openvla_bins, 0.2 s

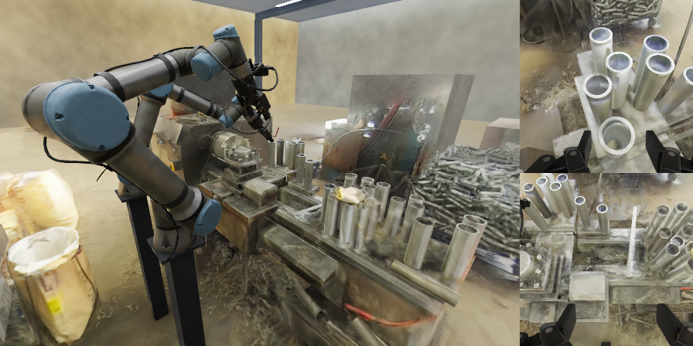R 0 -214 932, 37 69 63, 65 29 -70, 88. L 62 -203 1459, 60 64 48, 33 35 -88, 64. Camera 1496, 0 -93 -37

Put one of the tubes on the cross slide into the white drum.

128 128 128 128 128 128 255 129 131 130 128 128 128 186
